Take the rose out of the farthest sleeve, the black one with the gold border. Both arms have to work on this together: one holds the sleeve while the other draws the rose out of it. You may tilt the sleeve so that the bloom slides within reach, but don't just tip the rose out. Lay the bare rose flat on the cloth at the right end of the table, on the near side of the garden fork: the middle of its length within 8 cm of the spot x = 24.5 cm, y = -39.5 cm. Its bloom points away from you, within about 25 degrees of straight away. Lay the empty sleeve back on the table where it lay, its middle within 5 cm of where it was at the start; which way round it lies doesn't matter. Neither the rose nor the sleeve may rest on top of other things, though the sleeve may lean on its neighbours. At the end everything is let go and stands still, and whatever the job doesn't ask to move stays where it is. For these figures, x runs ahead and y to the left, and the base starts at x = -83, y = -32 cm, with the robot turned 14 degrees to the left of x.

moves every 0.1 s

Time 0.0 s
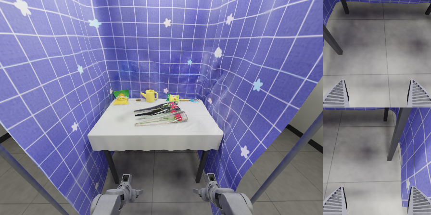C531 R567717350503586550600498496119e552611231 L453718349502586551600498499119e438611231 E500530

R499496502501501501500 L500495501501501500500 E502504
R499493503502501502500 L499490503502502500500
R497485505503503505500 L498479505504503499500
R495479508504505507500 L499470506506505499500
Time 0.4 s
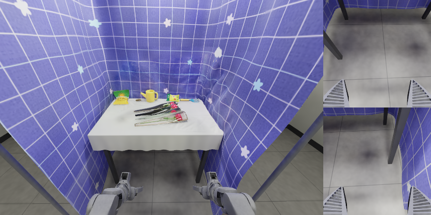C531 R568712352502585553600502493119e552611230 L452711352505584555600498495119e435611229 E500530

R493471511506506510500 L498459508508507498500
R492466512507507512500 L496451509509508498500
R492463513507508512494 L493446510511509499500
R490462513508508512494 L495445510511509498500
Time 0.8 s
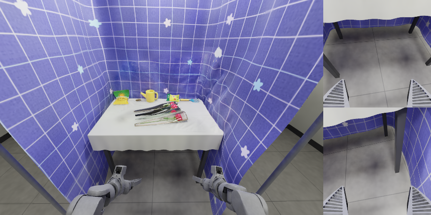C531 R566698358495578562597519484115e548610229 L451690356514575565598496483119e427607222 E500530

R490461514508508513495 L495444512511509498500
R491460514508508513500 L496443513511509498500
R491460515508508513500 L497443513512509498500
R491461514508508513500e491497497 L497443513512510498500
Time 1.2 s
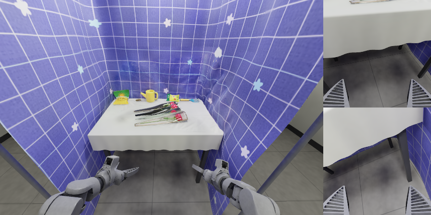C531 R562681365489569572589538477112e542609229 L449667362525563574595497470119e417602218 E500530

R491460514508508513495e493497496 L497446512511510499500
R498461514508508511495 L497448513510510499500
R497460516509509511500 L497456512506512500494
R495459516509509512500 L496463512504514501494
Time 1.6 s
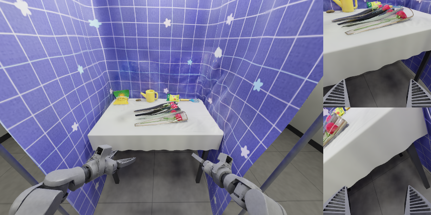C531 R560667370487559580580553474107e537607229 L448650366536554576591499457117e409598218 E500530

R496470511506506509500e498499496 L495477510502511502489
R498481507504504506500e508502493 L496489507500507502492
R501488504503503503500 L498493505499506501500
R499488504502503504500 L496494505499506501500
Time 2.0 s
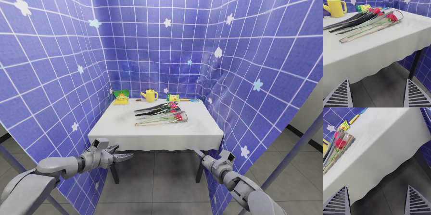C531 R559657374487551585572564472107e537607227 L446643369545555570584501445105e401593225 E500530

R497485506503503505500e506501495 L495495505499505502500
R498486506503503504500e510503492 L496494505500505502500
R501489504502503503494 L498494504499506501490
R499489504502503504494 L497495504499506501490
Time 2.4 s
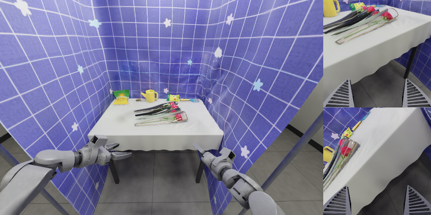C531 R558652376488548587567568472104e538607226 L445642370549557566580502440100e397591230 E500530

R498486505503503504500e507501493 L496495505499506502500
R499484506503503504500e512502491 L497495505499506502500
R501488504503503503500 L499495505499507502500
R499488504503503504500 L499495504499507501500
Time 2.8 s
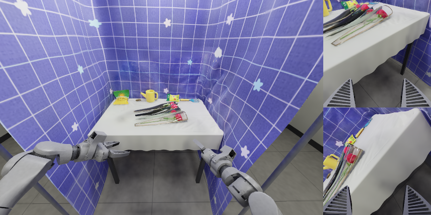C531 R558646379489543590562574472101e540607224 L444641371553560560573503432095e392586236 E500530

R497487504503503505500e507501494 L498495504498506501491
R497485505503502505500e511502493 L497496505498506502491
R501488504502503503500 L497495505499506502495
R499488505502503503500 L497494505499506502500
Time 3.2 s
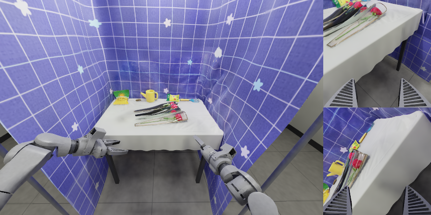C531 R557640381490539592556578473101e541608223 L443640373556563553567502426085e389582243 E500530

R497485506503503504500e507501495 L498495505499506501500
R498485506503503505500e511502494 L497494505499506501500
R501488504503503504495 L497495505499506502491
R499490503502503504495 L497494505499506502491
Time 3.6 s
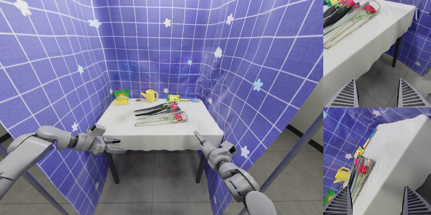C531 R557634383492534594551582474097e543608222 L442639374559565547561502421078e386577249 E500530

R497489504502502504500 L497494505499506502500e491480517
R497488504503502504500e508501496 L496495505499505502500e491479516
R498487505503502504500e511502495 L494495506500504502500
R501493503501502502500 L496495505500504501500
